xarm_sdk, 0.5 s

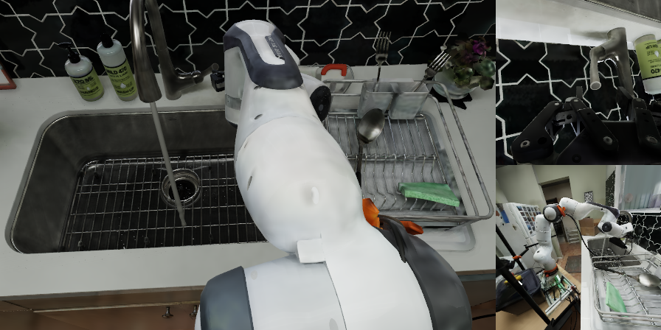R 622 -475 408, 86 -21 -47, 31 94 16, 50. Camera 164 -28 1009, 34 -40 -85, -76 -66 0
arm.set_servo_cartesian([622.5, -475.5, 408.3, 161.3, 60.6, 145.0])
arm.set_gripper_position(486)

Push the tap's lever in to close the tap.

arm.set_servo_cartesian([625.2, -479.0, 406.7, 161.6, 60.7, 145.2])
